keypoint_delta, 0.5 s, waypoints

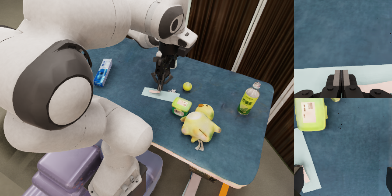R 80 525 615, -1 100 -1, -54 -1 -84, 85. L 73 780 783, -16 73 -66, -94 8 32, 1. Camera 830, 0 74 67, 100 0 0

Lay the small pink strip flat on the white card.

L504508499500500501491502505
